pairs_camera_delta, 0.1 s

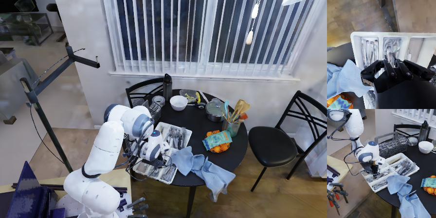R -41 398 1543, 3 75 66, -93 -22 30, 23. Camera 1399, 0 -73 -68

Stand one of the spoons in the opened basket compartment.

position x=+3 y=+11 z=+18 rotation rx=+0.3 ry=-1.1 rz=-1.8 grip=-1
